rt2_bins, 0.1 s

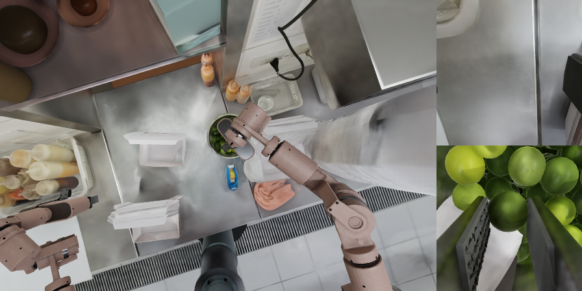R 538 -173 113, 4 -9 -99, 89 47 -1, 22. L 422 419 179, -1 1 -100, -1 -100 -1, 82. Camera 493 -89 997, 4 -1 -100, -19 -98 0

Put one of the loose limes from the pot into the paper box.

0 128 127 127 126 127 128 225 128 128 128 128 128 128 1
